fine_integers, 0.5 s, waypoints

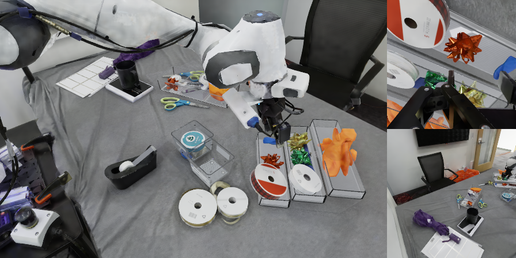R 727 -417 104, 17 -14 -97, 35 93 -7, 60. Camera 269 -721 619, 40 62 -67, 81 -58 -6
72670,-41731,10393,5172,28953,-1610,5989

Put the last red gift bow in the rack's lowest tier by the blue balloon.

71472,-19947,12432,313,30427,-976,5981
